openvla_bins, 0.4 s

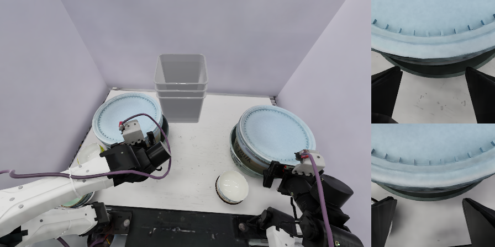R 336 181 531, 14 -37 92, 98 15 -9, 85. L -184 104 583, -36 -32 88, 91 -32 25, 84. Camera 711, 1 -58 -81

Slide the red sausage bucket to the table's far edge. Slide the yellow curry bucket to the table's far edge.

128 127 127 128 128 128 254 128 128 128 128 128 128 253
